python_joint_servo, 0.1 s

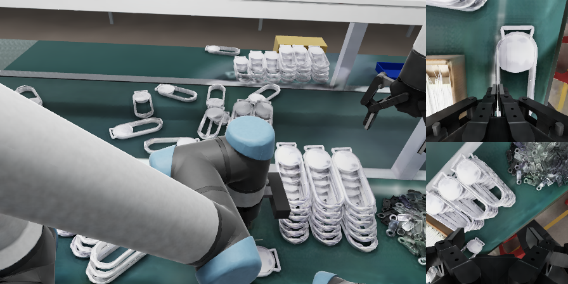R joints -204 -116 117 -90 -89 18, 330 -284 302, -2 2 -100, -67 -75 0, 85. L joints -249 -86 136 -140 -90 16, 264 -19 57, 0 0 -100, -100 -10 0, 2. Camera -92 39 632, 76 0 -65, 3 -100 3
right.servo_j([-3.558, -2.020, 2.045, -1.567, -1.558, 0.316])
right.gripper.move(0.085)
left.servo_j([-4.338, -1.497, 2.369, -2.442, -1.573, 0.278])
left.gripper.move(0.002)

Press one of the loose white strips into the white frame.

left.servo_j([-4.338, -1.476, 2.377, -2.471, -1.573, 0.278])
